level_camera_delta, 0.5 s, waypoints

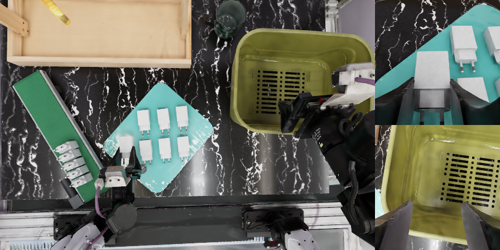R 253 459 55, -8 62 78, 99 0 10, 57. L -164 680 -68, -5 21 98, 100 -5 6, 36. Camera 741, 4 100 1, 100 -4 0

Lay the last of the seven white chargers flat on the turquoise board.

R500500500500500500499 L494513482501495507489
